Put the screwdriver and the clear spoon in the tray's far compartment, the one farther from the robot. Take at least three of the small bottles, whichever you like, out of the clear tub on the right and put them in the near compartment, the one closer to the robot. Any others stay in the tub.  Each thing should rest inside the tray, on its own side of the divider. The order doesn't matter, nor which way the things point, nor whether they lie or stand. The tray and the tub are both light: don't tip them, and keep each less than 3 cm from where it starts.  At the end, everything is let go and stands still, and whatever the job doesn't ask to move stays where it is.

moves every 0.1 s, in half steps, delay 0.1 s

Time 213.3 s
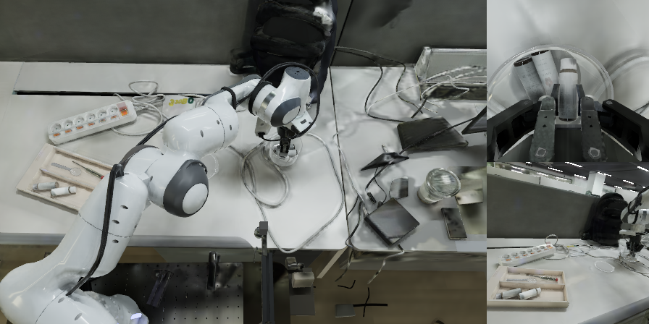C564 R540776390497597477484477404022e461674324

R500502500500500500490
R500502500500500500490
R500502500500500500490
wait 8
R499482503
R500462504
R499444507
R496428506
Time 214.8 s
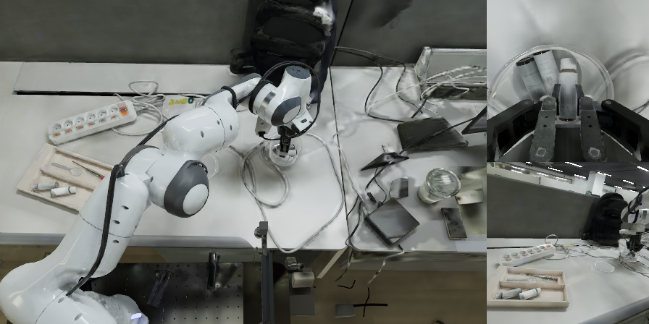C564 R540775391497597477484477404021e462674324

R496410502
R496398497
R496386493
R496378488496498497490
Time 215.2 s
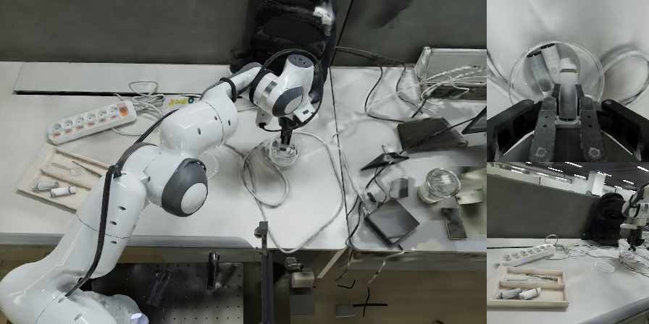C564 R540764393496598478484478404021e461670323

R474392480497496495490
R450412472496494493490
R419446460496494493490
R399472455498492492490
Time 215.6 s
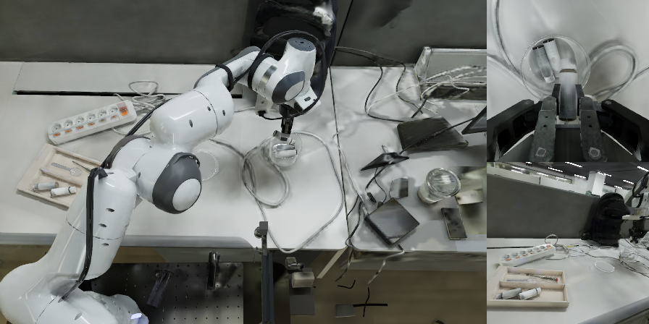C564 R538750394498598480484480403021e458660322

R388490447497492490490
R383498438499494489490
R383498434500494491490
R384496431502494490490
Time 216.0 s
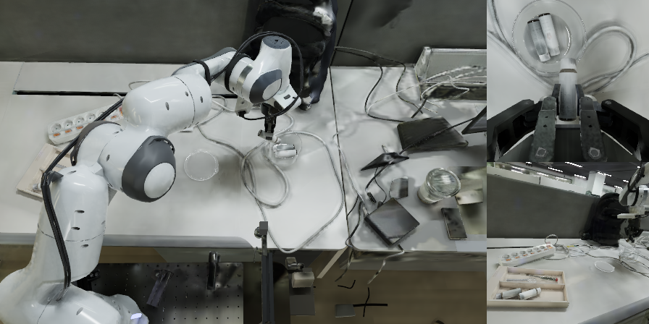C564 R525749394502598480487480403021e447646322

R383494429503494492490
R386492430503494492490
R385492433504494491490
R386492434504494491490
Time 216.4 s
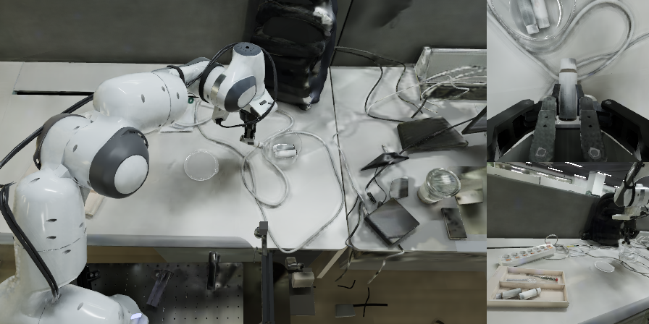C564 R510751390506598481488482402021e437635319

R387494436504492491490
R387496436504492491490
R390496437504492491490
R390496437504492491490
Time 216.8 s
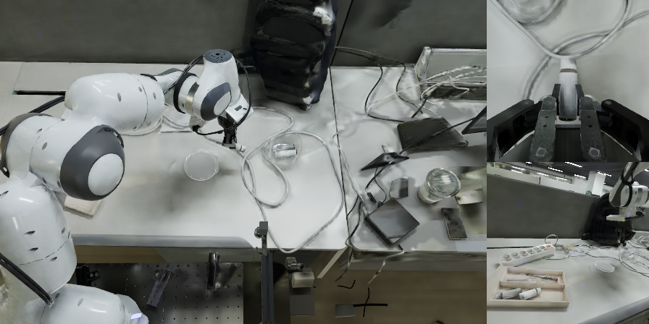C564 R495751386510598482490483402021e429627314

R391496439506492490490
R391496439506492490490
R391498439507492492490
R391498439507492492490
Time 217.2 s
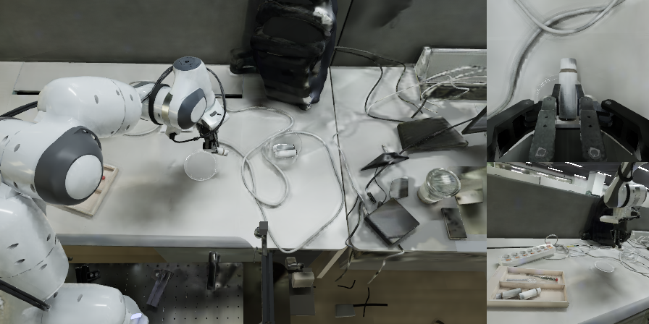C564 R481752383515598484492485401021e423621308

R391500441506492495490
R391500441506492495490
R392500443506492495490
R392500443508492494490
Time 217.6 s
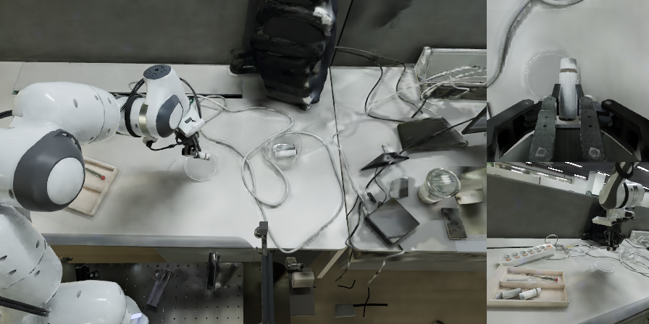C564 R467754379519597486494487401021e418617303

R392500443508492494490
R392502443508492494490
R392502443506490495490
R392502443507490496490
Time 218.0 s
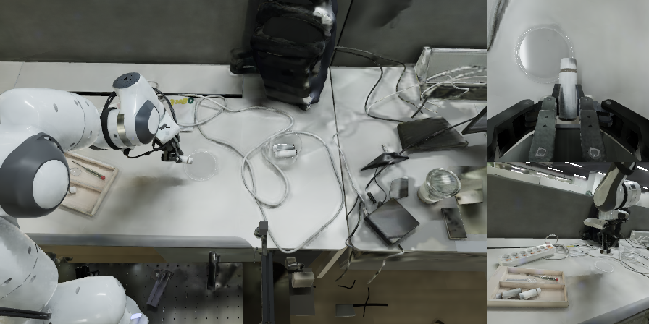C564 R453755376524596488496489401021e413614299

R393502444507490496490
R393504444507490496490
R391504445507490496490
R391506443508490498490
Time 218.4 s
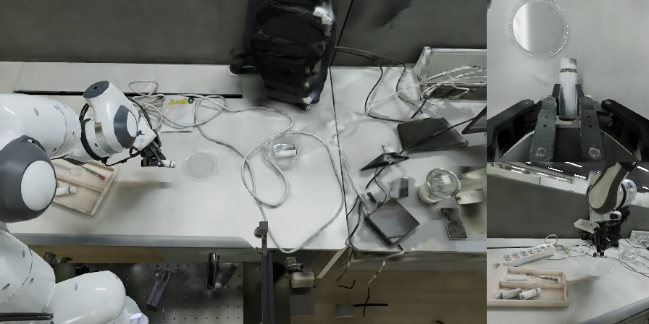C564 R439756373528595491498491400021e410612295

R389506444506490499490
R389506444506490499490
R391506445506490499490
R393504444505490497490
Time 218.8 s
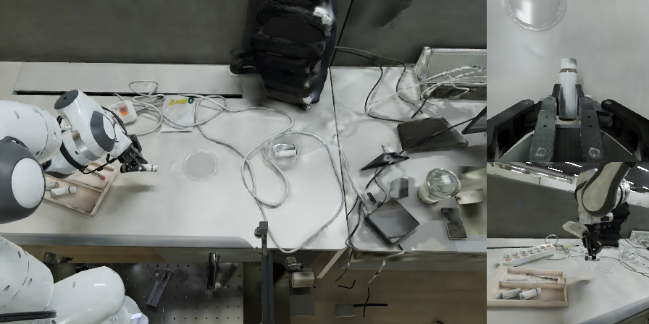C564 R424758370532595494501493400021e406611293

R395504443505490497490
R397504442505490497490
R399504442503490496490
R402504440503490496490
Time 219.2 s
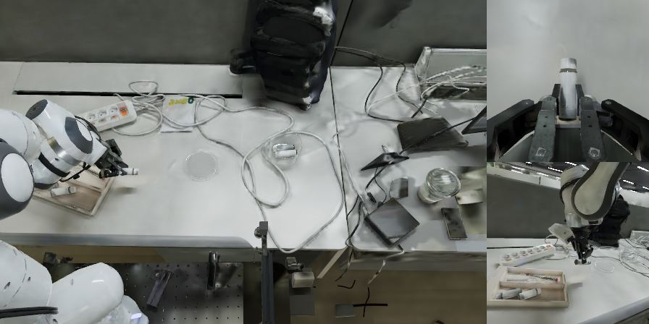C564 R408759367534594498503497400021e402611291

R405504441502490495490
R408504442501490493490
R410506442501492493490
R412508446500492491490
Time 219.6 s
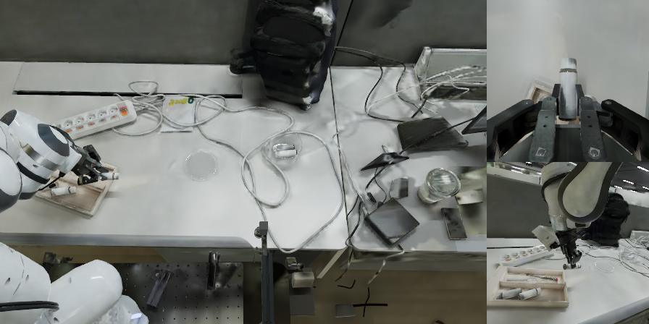C564 R395760363536593501506499400021e398611290

R413508452502490490490
R413510457501490488490
R416522462501490488490
R421534464501490488490
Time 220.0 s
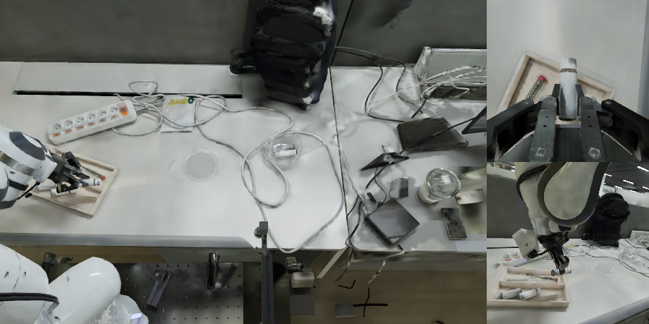C564 R379761358539592503509500400021e393612289

R442554469500492491490
R462562474499494494490
R478564480499496494490
R490546485
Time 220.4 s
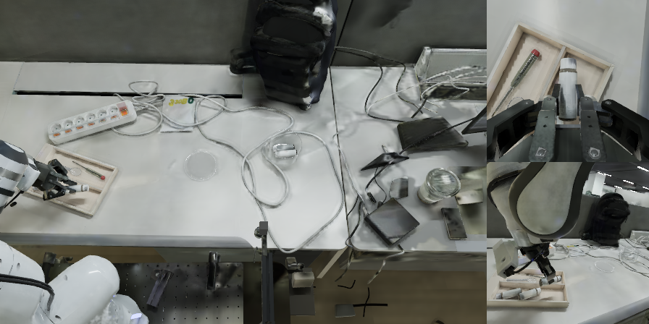C564 R369767355542591504510500401021e386616291

R494540488
R496536488500494500490
R496532488501492502490
R497530486501492502490
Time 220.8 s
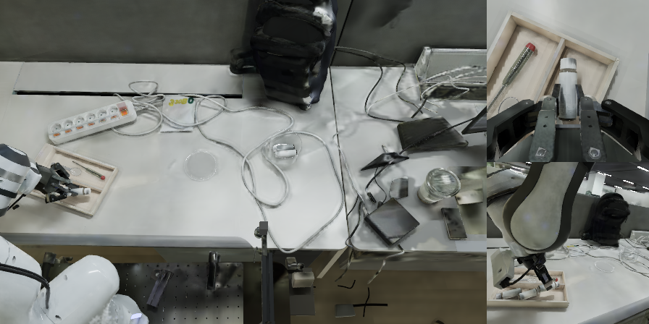C564 R368772355543590504509499400021e382619295

R499526485501494502490
R499524485501494502490
R500524487501494502490
R500524487501494502490
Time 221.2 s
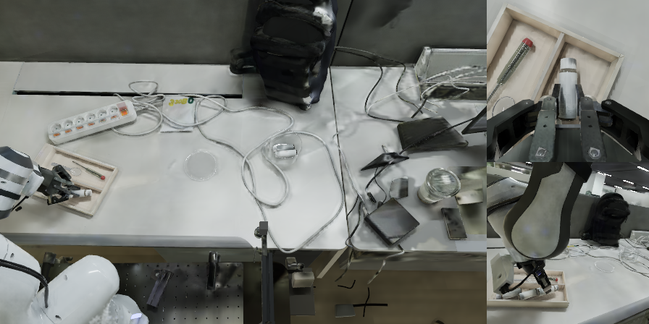C564 R368777355543590504509500400021e380622297

R500520487501494502490e480506492
R501514488501492502490e483504488
R501508488501494502490
R499504485501494502490
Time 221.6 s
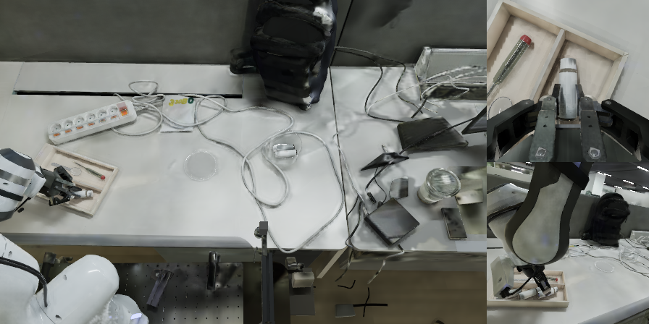C564 R368779355543590504510500400021e378623297

R501502484
R501502484
R503502483
R504500482
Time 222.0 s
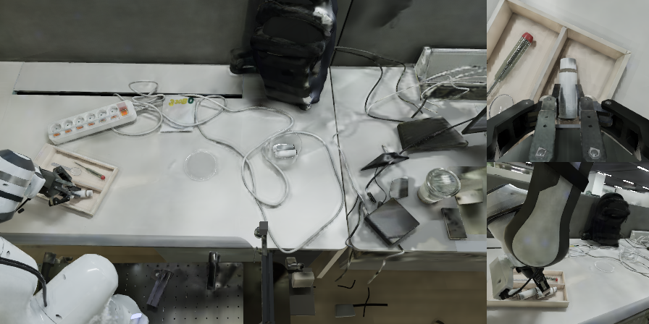C564 R367779355543590506511501401021e377624297

R506500486
R506498486496498502514
R506498486496500500509
R505498488497500499509
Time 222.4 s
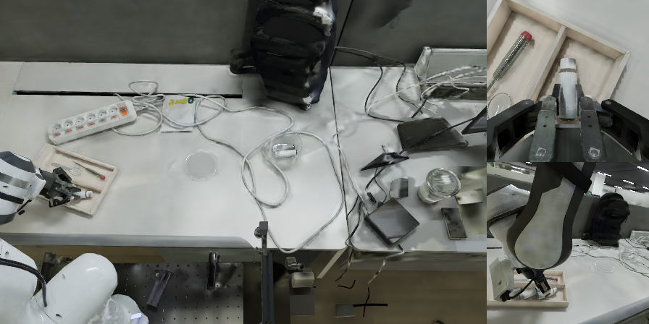C564 R367780354542590506512501401025e376623296

R502496495
R497494499
R496494502
R496494502
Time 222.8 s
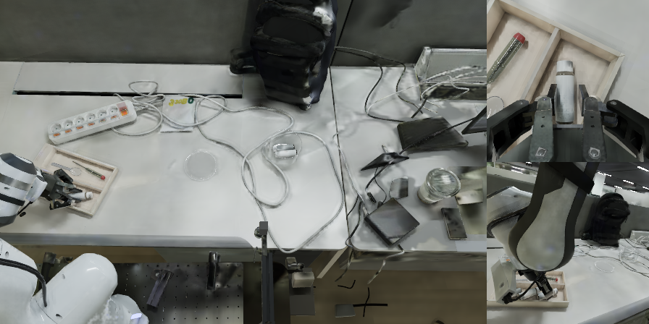C564 R368780353543590505512500401030e376623296

R496494502
hold
hold
hold
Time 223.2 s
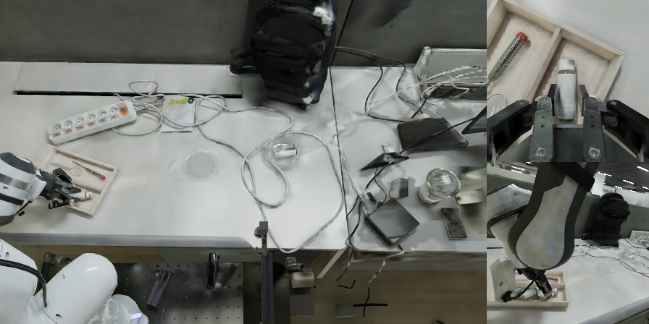C564 R368779353542591506512500401030e377623296

hold
hold
hold
hold
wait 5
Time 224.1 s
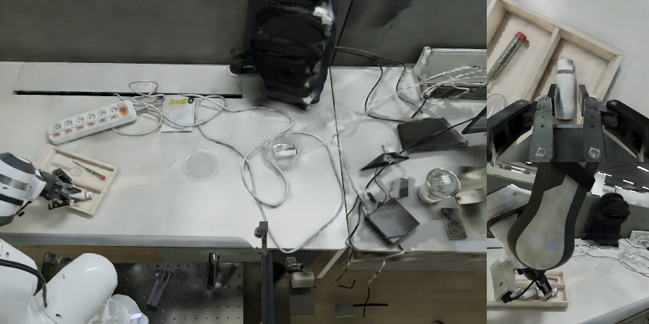C564 R368779353543590505512500401030e377622295

hold
R499478503
R499454503
R499414503500500500540
R499382503499500503540
R501364497499500503540
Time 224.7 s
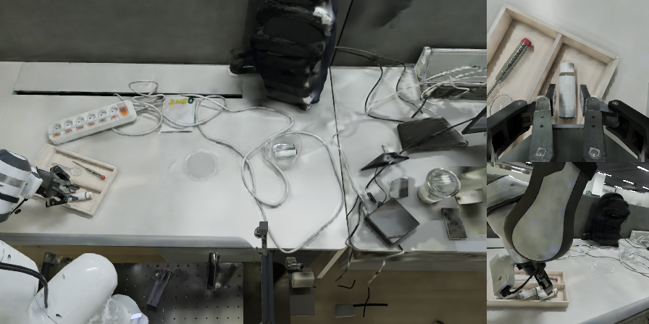C564 R368775353544590505512500401033e379621294

R502356490498500505540
R501380484498500505537
R502408481496500506529
R501450479496500504520
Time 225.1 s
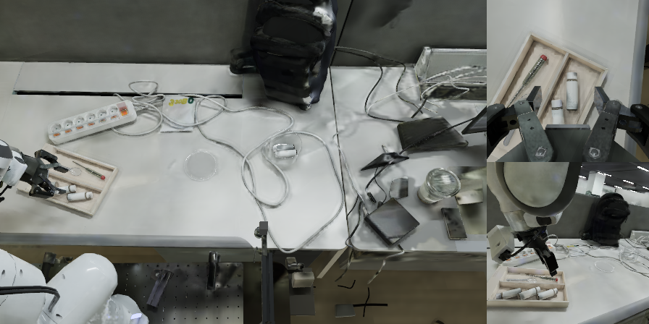C564 R368753355544590507513502401072e390611284

R500480482496500504512
R499500485
R496508488
R495510491
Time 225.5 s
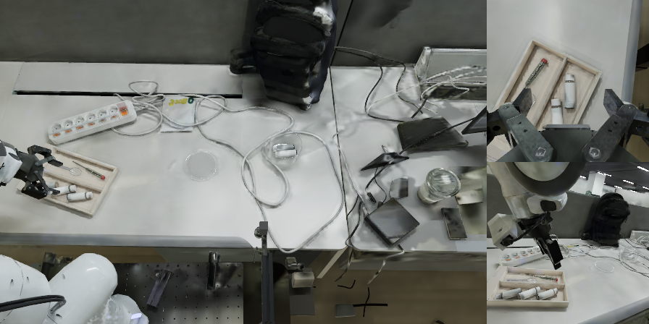C564 R368748354543590507513501401088e395608280

R494508492
R495506494
R495506498
R496504500
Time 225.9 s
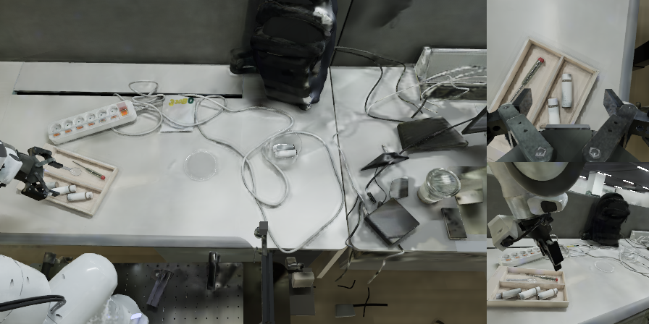C564 R368748353543590505513500401088e395608280

R496504502
R496504502
R497504504
R497504504
R499504503
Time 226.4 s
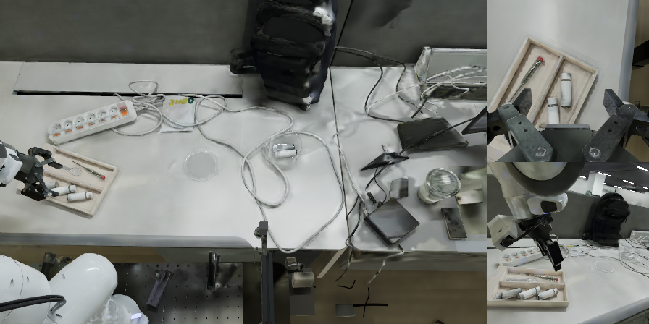C564 R368748353542590505513500401088e395608280

R499502503
hold
hold
hold
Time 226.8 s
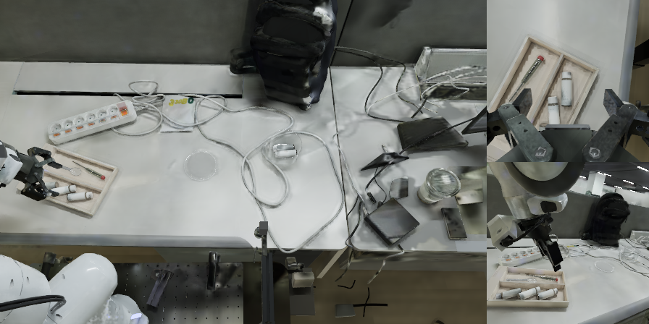C564 R368749353542591505513500401088e395608280

hold
hold
hold
hold
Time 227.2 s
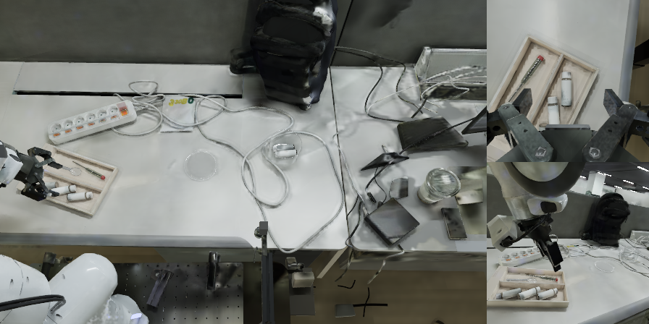C564 R368749353542591505513500401088e395608280

hold
hold
hold
hold
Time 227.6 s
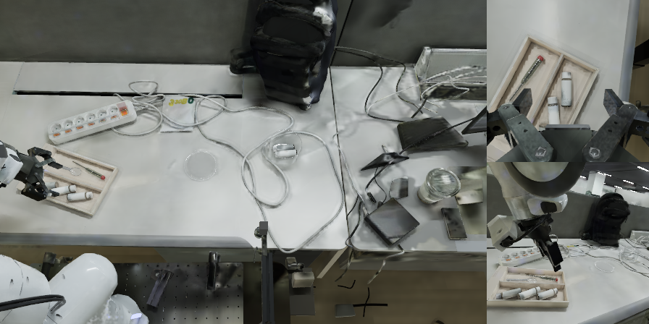C564 R368749353542591505513500401088e395608280

hold
hold
hold
hold
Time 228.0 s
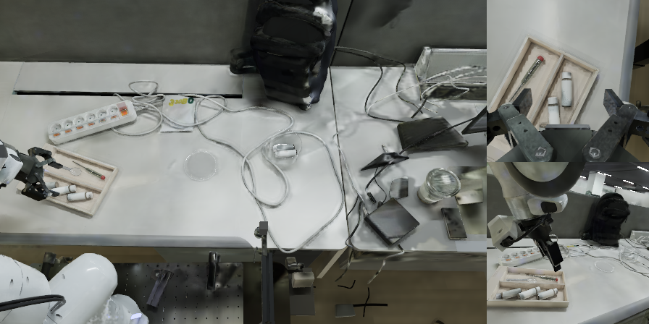C564 R368749353542591505513500401088e395608280

done
